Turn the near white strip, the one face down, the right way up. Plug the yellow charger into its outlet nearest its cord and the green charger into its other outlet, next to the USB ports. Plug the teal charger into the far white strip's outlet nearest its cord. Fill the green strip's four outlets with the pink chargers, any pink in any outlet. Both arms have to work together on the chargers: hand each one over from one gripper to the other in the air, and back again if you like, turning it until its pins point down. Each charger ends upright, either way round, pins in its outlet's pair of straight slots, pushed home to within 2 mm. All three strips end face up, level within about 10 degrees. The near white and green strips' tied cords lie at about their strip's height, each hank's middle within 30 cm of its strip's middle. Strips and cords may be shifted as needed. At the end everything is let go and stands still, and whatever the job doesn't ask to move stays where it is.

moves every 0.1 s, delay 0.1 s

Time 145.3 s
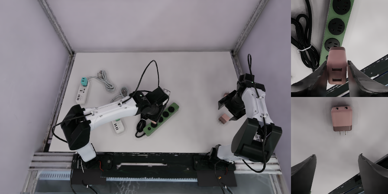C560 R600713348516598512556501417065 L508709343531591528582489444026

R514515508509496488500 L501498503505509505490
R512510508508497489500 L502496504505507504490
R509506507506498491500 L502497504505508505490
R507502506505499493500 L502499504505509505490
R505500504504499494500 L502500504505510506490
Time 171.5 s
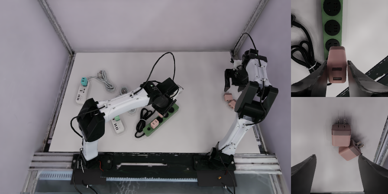C560 R617715388500598520600501496066 L518706350534591522568492427026

R504512498496503500500 L498517505503501506490
R503511497496503500500 L499515505503501506490
R503508497496502500500 L500514505502501505490
R502507496496502501500 L500514505502501505490
R502507496496502501500 L500513504502501505490
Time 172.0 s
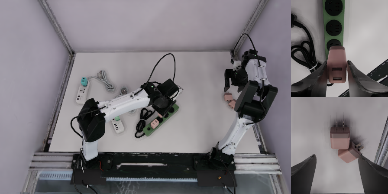C560 R618717388501598520600501494066 L517707350533591524568495427026

R502507496496501501500 L500513504501501504490
R501506496497501501500 L500510503501500503490
R501503496 L500505502
R501500497
R500499497
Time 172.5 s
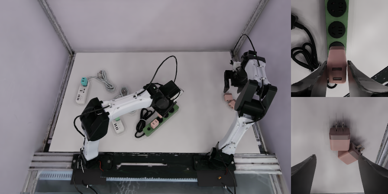C560 R618719388500599517600501493066 L517711351529592525568499426026

hold
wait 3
R502511503501500499500 L500505497499501501490
R503521505502500499500 L500509495498501502490
R504524506 L499510495498501502490
R502530502 L499513494498501502490
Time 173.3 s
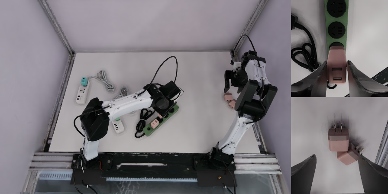C560 R619720388501598518600501493066 L517711351529592525567499426026

R502530501 L498515495498501502490
R501529499 L499514495498501502490
R501524500 L500511497
R501521499 L501508498
R500519498 L500508498
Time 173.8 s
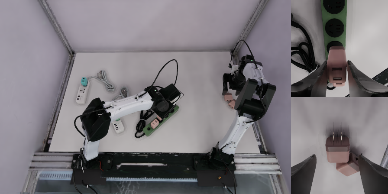C560 R619727388501598518600501493066 L517714349528593524566499425026

R499520496499500501500 L499508497
R499519495498500501500 L498508497
R499519495 L499507497500501500490
R499519495 L499505497
R498518494 L500503498
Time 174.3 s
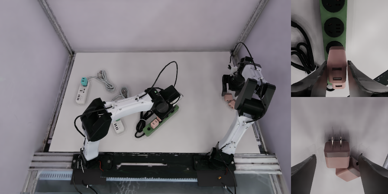C560 R619730388501598519600501493066 L516717349527593523566499425026

R499514496
R499512497 L501497501
R499511497 L500497501
R499511496 L500497500
R499511496 L499497500
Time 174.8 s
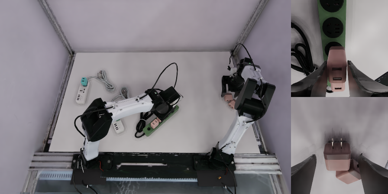C560 R619731388501598519600501493066 L516718348527593523566499425026

R499510496 L499497500
R499507498 L499497500
R500502499 L500496500
L500496500
L500496500
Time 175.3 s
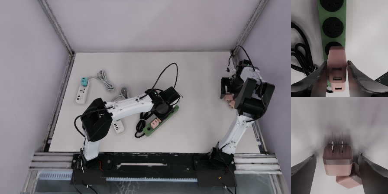C560 R619734387500599517600501493066 L516718348527593523566500425026

L500497500
L500497500
L500497500
L500498500
hold
hold
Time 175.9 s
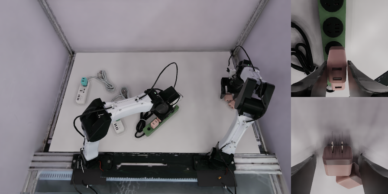C560 R619734387500599517600501493066 L516717348528593524566499425026

hold
R500499500499500500460 L500500500500500499490
R500499500499500500460 L500500500500499498490
R500498500499500500460 L500503499
R500499501500499500461 L501504500500499499490
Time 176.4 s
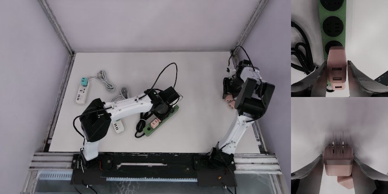C560 R619734387500599517600501493041 L516718348528593524566499425026

R500499501500499500460 L503506500499500500490
R501498502500500500460 L503507501
R500499502 L502509501499499501490
R500498502 L502512500498499502490
R501498504 L502511500
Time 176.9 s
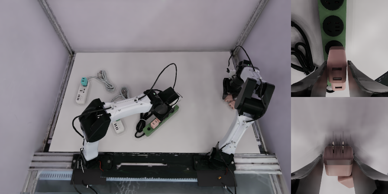C560 R618734386500599516600502493041 L516718348528593524566499425026

R501499504 L501511500
R501500503 L501511500
L501511500
R500502500 L501511500
R500502500 L501511500
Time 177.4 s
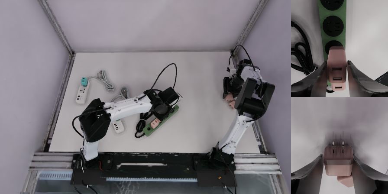C560 R619734387500599516600501493041 L516718348528593524566499425026

L501511500
L501509500
L501507500
L501507500
L501507500
L502507500499500500490
L502506500
L502506501500499500490
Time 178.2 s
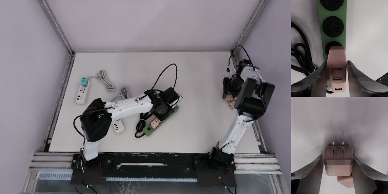C560 R619734387500599516600501493041 L516719348527593523566499425026

L501502500
L501496500501499498490
L500496501
L500496501
L500496500
L501497500
L500497500
L500497500
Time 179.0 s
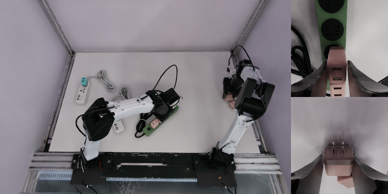C560 R619734387500599516600501493041 L516721348527594523566499425026

L500497500
L500497500
L500497501
L500497501
R500485500498504502490 L500502500
R500470500496509503490 L499506498499501501490
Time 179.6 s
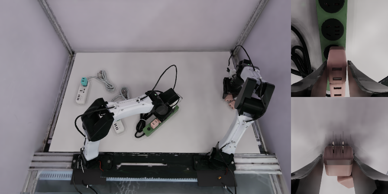C560 R619734387500599516600501493041 L516721348528593523567499425026

R499459499495512505490 L498510498
R492457492491517507490 L494514496497501504490
R484461483487519510490 L491519494496501506490
R482473479486517510490 L490520493495501507490
R470480476485518511490 L486526491494501510490
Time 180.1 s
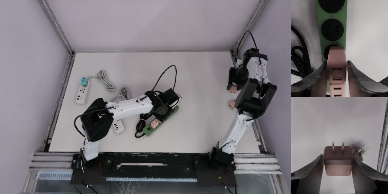C560 R620717391500599517598503479041 L516721348528593524567499425026

R459484476484519512490 L481531488492501512490
R459487479486517511490 L479533487492501513490
R466492486490512509490 L475537484491501515490
R476498489493507507490 L472541482489501517490
R486500491495504505490 L471542482489501517490
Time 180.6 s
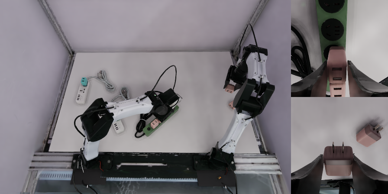C560 R612711387494600507592508461041 L516722348528593524567499425026

R490500493496503504490 L470542482489501517490
R491500494496502503490 L471541481489501517490
R491500494497501503490 L472539481489501517490
R500500500500500500490 L500500500500500500490
R500500500500500500490 L500500500
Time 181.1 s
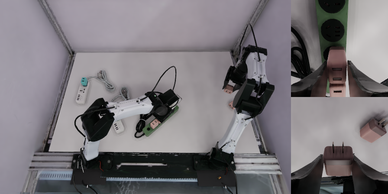C560 R610711386493600505590509458041 L516723348528593523567499425026

L500500499
hold
hold
hold
R486498498498504501490 L499501499499500501540
R471495496496509503490 L499501500499500501540
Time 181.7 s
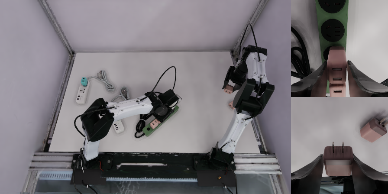C560 R610711386492600504590509458041 L516723348528593524567499426027

R459493493494512505490 L499501500499500501537
R451491490493514507490
R449489487493517507490
R451486484493518507490
R451482484493519507490 L500494499499497498500
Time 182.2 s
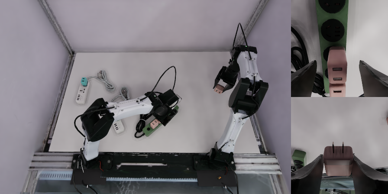C560 R595711385487599499584510446041 L516723348528593524567499426065

R450480485494519507490 L500487499497493494500
R451481485493518507490 L500481499496490492500
R450483484493518507490 L500474499496488489500
R450484484492518507490 L499470501496487487500
R451484484492519507490 L498470501496486487500
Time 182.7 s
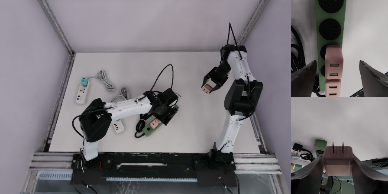C560 R578707383480598495571511430041 L517719347532592523572493431065

R451483485492519507490 L498473502496486488500
R451483485492519508490 L499475503495486488500
R452484485492519508490 L500477504495486488500
R451484485492519508490 L499477506495486487500
R451484486493519508490 L499477508496486487500
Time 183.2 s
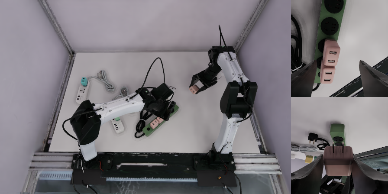C560 R559704380471595491555509417041 L517711348539589525581480444065

R451484488494519507490 L500477509496486486500
R451484489494519508490 L501476511497486486500
R451484491494519508490 L501477513497486486500
R453485492494519508490 L502478514497487486500
R452485492494519508490 L501479515497487485500
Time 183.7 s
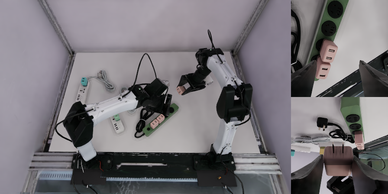C560 R541700376463592489538504408041 L516704350546585528585467460065

R452485492494520509490 L501479517497486485500
R452484492494519509490 L501479517497487485500
R467486494496515507490 L502476522497485484500
R481489498498510505490 L502475525497483482500
R494492499499507504490 L501474529496482481500
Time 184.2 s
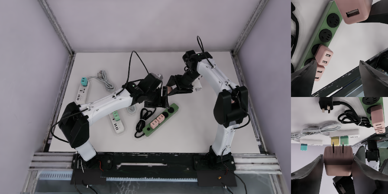C560 R524697374455589490520499402041 L516699356552579532585454477065

R499494499500504503490 L500473530496481480500
R500495497500502503490 L502477523498487484500
R500494496 L502478520498488485500
R500494497 L502478518499489486500
R500495498 L501478518499489486500
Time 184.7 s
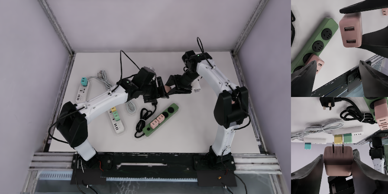C560 R523696373453588491516499401041 L515694365557573538580440496065

R501498500 L500481516500491488500
L500482514500492489500
R501502500 L501484512501493490500
L500484512501494491500
L499484513501494491500
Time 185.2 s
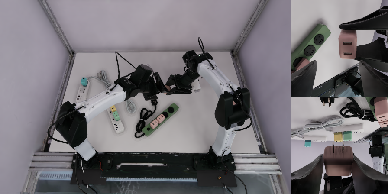C560 R523695373452587492516500401041 L516691369559569542574433507065

L499483513501494491500
L499483514502494491500
L499484511502495492500
L500486508503497494500
L499488506503498495500
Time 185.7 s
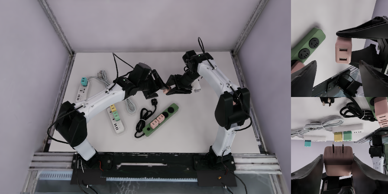C560 R523695373452587492516500401041 L515689372560567545569429514065

L499489505503499496500
L499489505503499496500
L498489505503499497500
L499490504503499497500
L499493502502500498500
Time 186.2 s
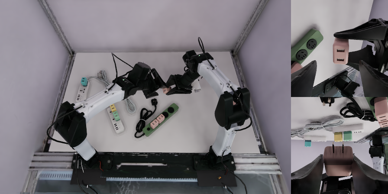C560 R523695373452587492516500401041 L515688373560565547567427514065

L500497501
hold
L500503500
L500503500
L500503500
L500502500
L500503500
L500502500
L500502500
L500502500
L500502500
L500502500
L500502500
L500502500
L500502500
L500502500
L500502500
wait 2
L501503504502500499500
L502505507504499496500
L508511508503499497500
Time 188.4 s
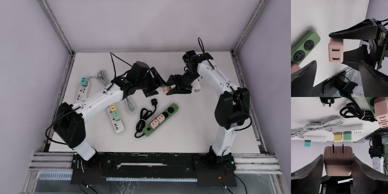C560 R523695373452587492516500401041 L515686373562562548565425512065

L512513508502499497500
L513508507502499498500
L514507505502499498493
L514505504502499498493
L514505503502499498495
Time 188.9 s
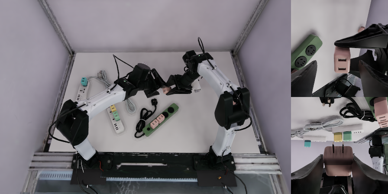C560 R523695373452587492516499401041 L517691376562562548565425512061

L514505502
L513504502501498498490
L512504502501498498490
L512504502501498499492
L511503501
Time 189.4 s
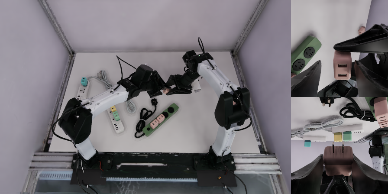C560 R523695373452587492516499401041 L520694376563562548565425511050

L509501501
L508498502
L506496503501498498500
L506496503501498498500
L506496503501498498500
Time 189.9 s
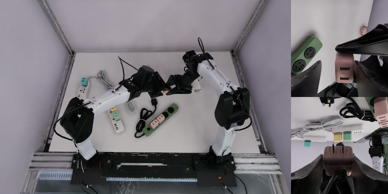C560 R523695373452587492516499401041 L521695375562562547566426512049

L506496502501498498500
L505496502
L503495502
L501496502
L500497502
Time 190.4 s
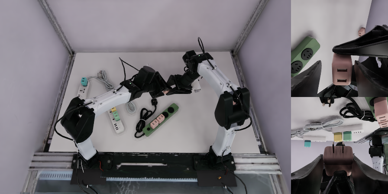C560 R523695373452587492516499401041 L522695376562561549565425513049

L500498501
hold
hold
hold
L500500500500500500460
